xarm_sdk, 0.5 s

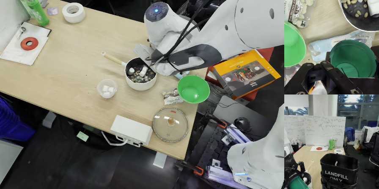R 510 -185 163, -3 -30 -95, 96 -28 6, 66. Camera 307 313 846, 25 -37 -89, -83 -56 0
arm.set_servo_cartesian([510.2, -185.0, 162.8, 176.4, 17.4, 72.9])
arm.set_gripper_position(635)

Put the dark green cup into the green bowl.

arm.set_servo_cartesian([437.4, -173.3, 182.2, 174.1, -10.4, 67.9])
arm.set_gripper_position(254)
